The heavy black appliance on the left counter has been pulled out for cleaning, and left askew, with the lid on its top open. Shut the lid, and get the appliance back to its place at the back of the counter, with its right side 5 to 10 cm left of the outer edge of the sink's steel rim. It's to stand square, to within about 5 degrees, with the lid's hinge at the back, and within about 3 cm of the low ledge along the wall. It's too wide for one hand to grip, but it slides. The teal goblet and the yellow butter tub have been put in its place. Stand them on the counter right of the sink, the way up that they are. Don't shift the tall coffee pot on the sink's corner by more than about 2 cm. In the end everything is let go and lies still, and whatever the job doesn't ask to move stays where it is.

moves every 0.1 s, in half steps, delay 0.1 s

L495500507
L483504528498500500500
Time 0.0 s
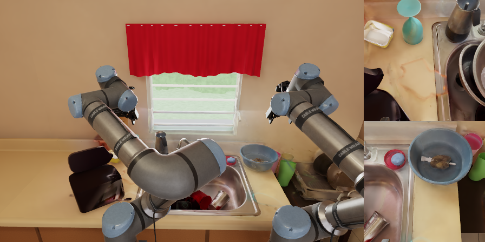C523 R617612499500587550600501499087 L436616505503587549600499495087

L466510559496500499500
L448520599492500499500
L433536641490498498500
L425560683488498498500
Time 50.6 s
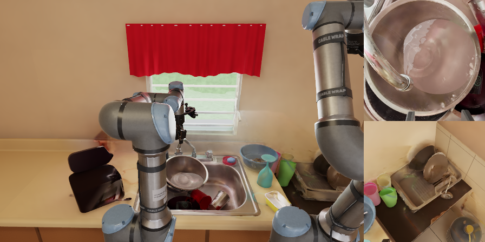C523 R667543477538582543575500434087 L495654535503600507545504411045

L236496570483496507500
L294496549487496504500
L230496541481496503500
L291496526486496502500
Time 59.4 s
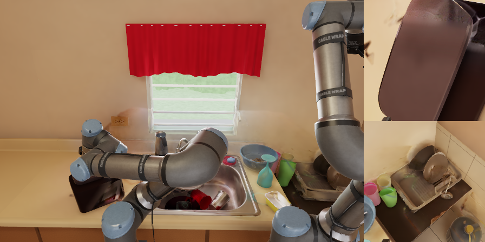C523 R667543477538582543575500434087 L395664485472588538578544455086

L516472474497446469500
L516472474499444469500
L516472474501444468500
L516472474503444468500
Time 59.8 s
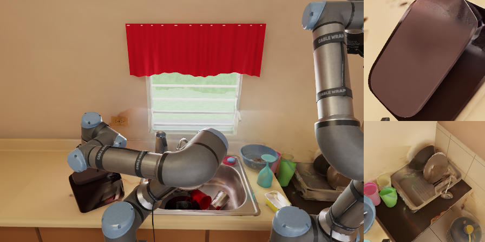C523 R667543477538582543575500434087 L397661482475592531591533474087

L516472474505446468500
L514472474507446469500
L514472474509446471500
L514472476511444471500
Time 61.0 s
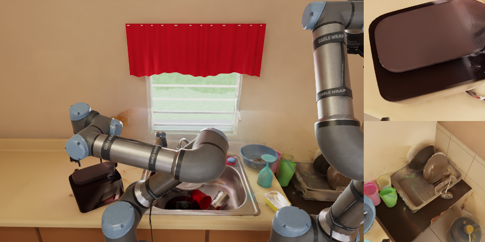C523 R667543477538582543575500434087 L401652474488594532594500535087

hold
hold
hold
hold
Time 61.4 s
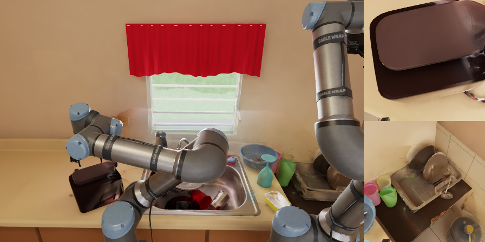C523 R667543477538582543575500434087 L402652474488594532593499536087

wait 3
L500512500
L500524500498496500500
L502536500
L504546499498492500500
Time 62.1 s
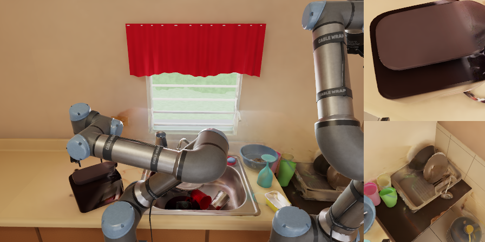C523 R667543477538582543575500434087 L402653474488594532593500537087

L504550499498492500500
L504542499498492500500
L504542499498492500500
L504544499496492497500
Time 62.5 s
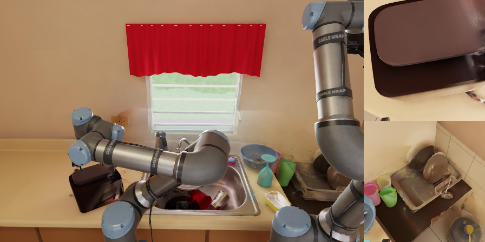C523 R667543477538582543575500434087 L402658474487594531592500540087

L506546499496492497500
L507550497496492497500
L507552497496492497500
L507552497496492497500
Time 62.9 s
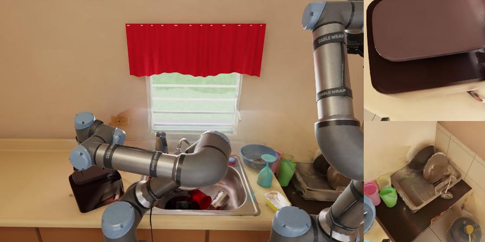C523 R667543477538582543575500434087 L403663474486595529590500543087

L505554497496490497500
L504552499498490500500
L504552499498492500500
L506552499498492500500
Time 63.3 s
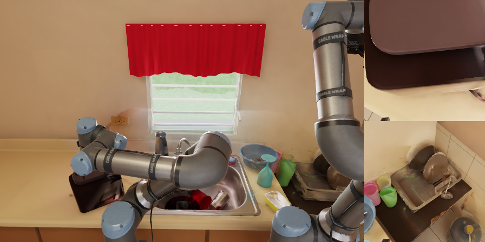C523 R667543477538582543575500434087 L403669473486595528588500547087

L506552499498492498500
L506554499496492497500
L505554497496492497500
L505554497496492497500
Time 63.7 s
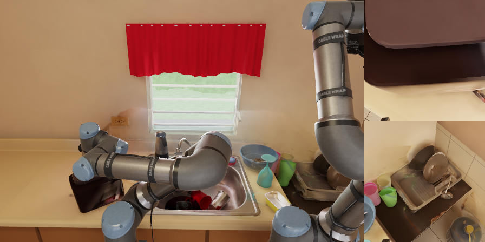C523 R667543477538582543575500434087 L404675473485595526587500550087

L505554497496492497500
L505552497498492498500
L504552499498494498500
L504552499
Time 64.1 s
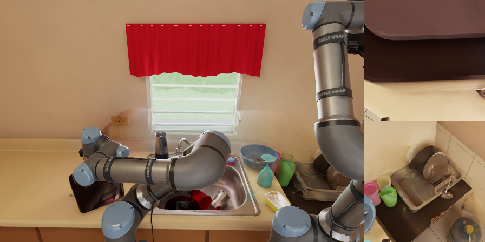C523 R667543477538582543575500434087 L404681473485596525585499553087

L504552499
L504554499
L504554499498498500500
L504554499
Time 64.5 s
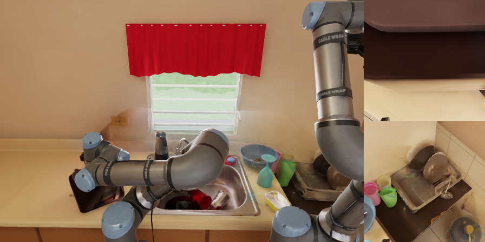C523 R667543477538582543575500434087 L404687473485596525584499554087

L504554499
L504552499
L502552500
L500552502
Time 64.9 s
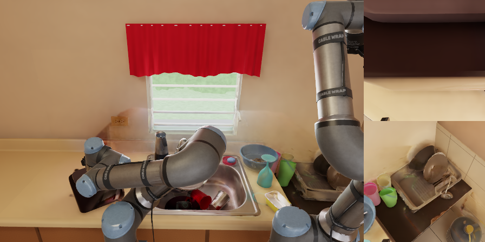C523 R667543477538582543575500434087 L405693473485596524584500554087

L499552504
L499552506
L499552506
L499548506
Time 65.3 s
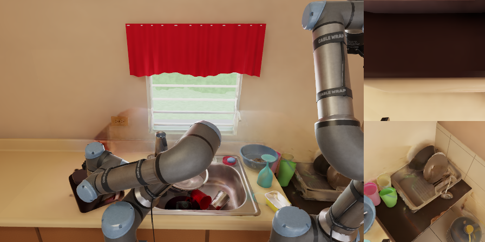C523 R667543477538582543575500434087 L404699474485596524584500554087

L492538513
L487528520
L482518527
L479512533500502500500
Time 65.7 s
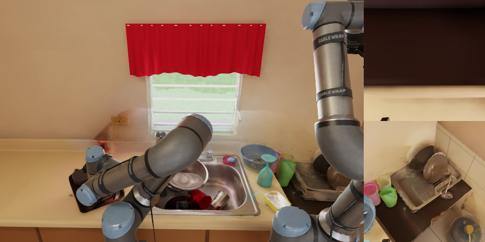C523 R667543477538582543575500434087 L403703475485596524584500554087

L472506536504508503500
L468504535506512503500
L464504535506516503500
L464502535508520503500
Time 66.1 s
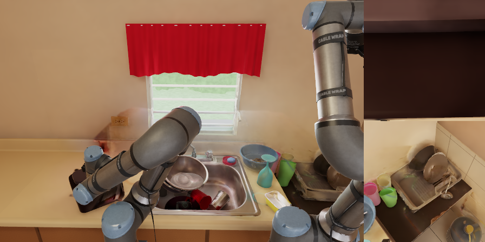C523 R667543477538582543575500434087 L400704479485596525586499552087

L462502535507522505500
L470500526506516503500
L471500528506518503500
L471500528508518503500
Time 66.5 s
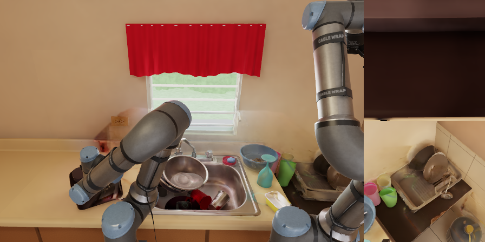C523 R667543477538582543575500434087 L396704483486595529589499545087

L468500533508520503500
L466500535508520503500
L466500537510522504500
L468500533508520503500
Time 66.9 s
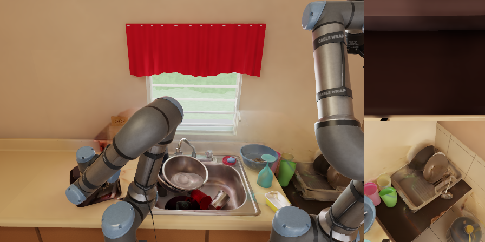C523 R667543477538582543575500434087 L392704487488594533593499537087

L470500536508520503500
L472500536508520503500
L472500538508520503500
L471500540510522504500
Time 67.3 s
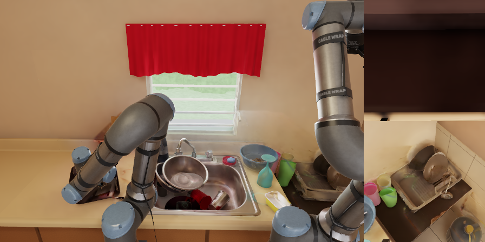C523 R667543477538582543575500434087 L389704491489592537596499529087

L471500542510522504500
L474500538510520504500
L476500539508520501500
L477500541508520501500
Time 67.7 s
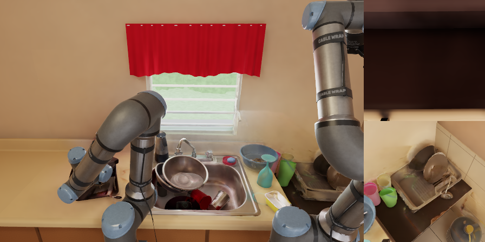C523 R667543477538582543575500434087 L386704496491591541598500521087

L477500543508520501500
L477500545510522502500
L479500545510522502500
L481500542508520501500
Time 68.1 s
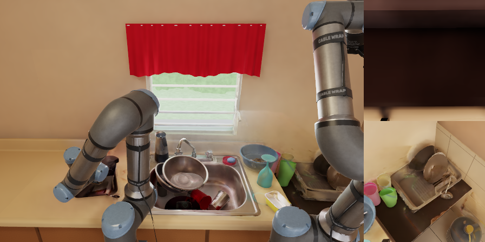C523 R667543477538582543575500434087 L383704501495589545599499513087

L485500542508518501500
L489502545506518501500
L491502547506516501500
L492502549506516501500
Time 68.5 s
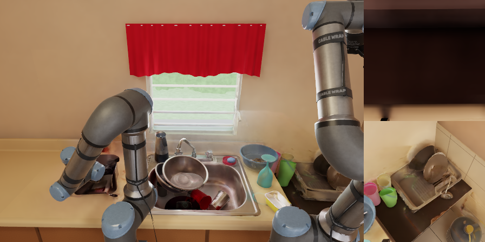C523 R667543477538582543575500434087 L381704505498588548600500506087

L492500551506516501500
L494500550506514501500
L498500548504510501500
L502500549504508501500
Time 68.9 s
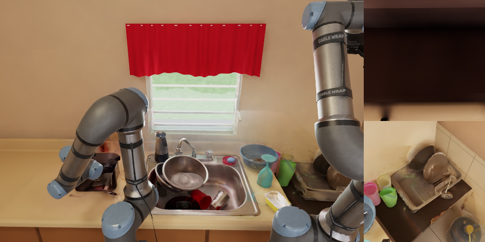C523 R667543477538582543575500434087 L380704511500587550600500500087

L506500550
L508500550
L510500550
L510502550
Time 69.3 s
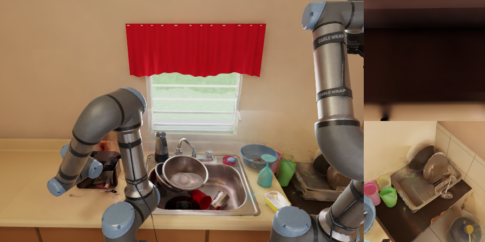C523 R667543477538582543575500434087 L380704517501586551600500498087

L510502550
L510502550
L510502550
L510500550
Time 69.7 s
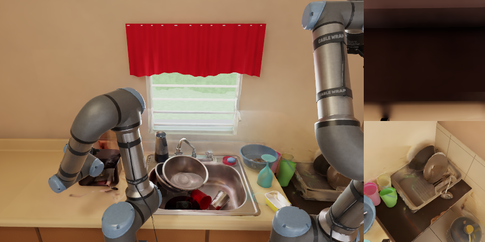C523 R667543477538582543575500434087 L381704523501586551600500498087

L510500550
L510500550
L510500550
L512502551
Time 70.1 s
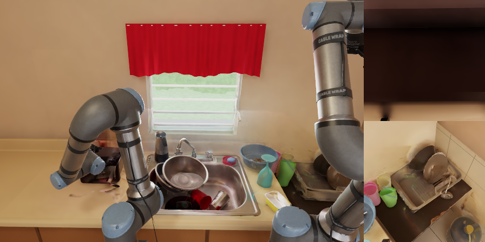C523 R667543477538582543575500434087 L382704529501586551600500498087

L512502551
L510502550
L510502550
L510500550
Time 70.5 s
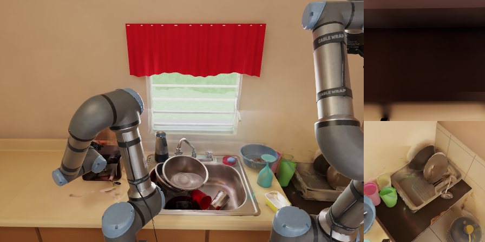C523 R667543477538582543575500434087 L383704534501586551600500498087

L510500550
L510500550
L510500550
L510500550
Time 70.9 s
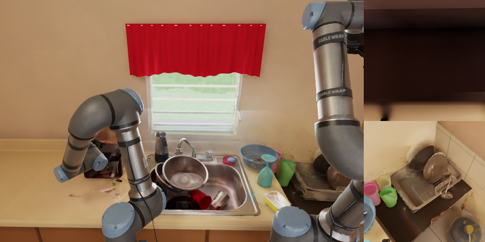C523 R667543477538582543575500434087 L384704540501586551600500498087

L512502551
L510502550
L511502548
L511502546
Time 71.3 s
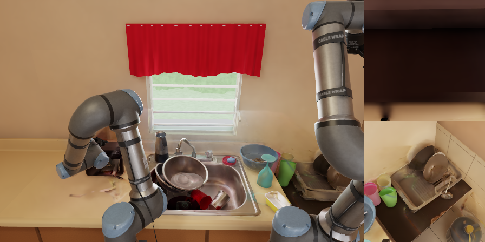C523 R667543477538582543575500434087 L386704546501586551600500498087

L509502544
L510502542
L508502538
L509502536
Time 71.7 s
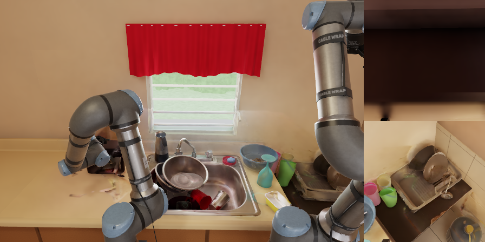C523 R667543477538582543575500434087 L386704551501586551600500498087

L507502532
L508502528
L507502521
L505502519
